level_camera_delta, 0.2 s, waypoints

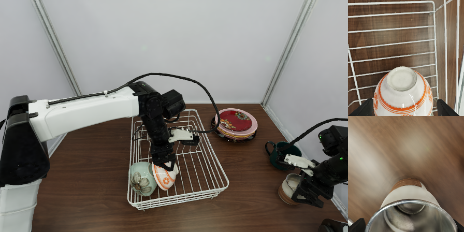R 411 509 250, -16 98 12, 68 2 73, 92. L -15 444 315, 27 95 -12, 6 -15 -99, 73. Camera 582, 0 63 77, 100 0 0

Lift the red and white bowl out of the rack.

R506467500502500499501 L506523502501497501499
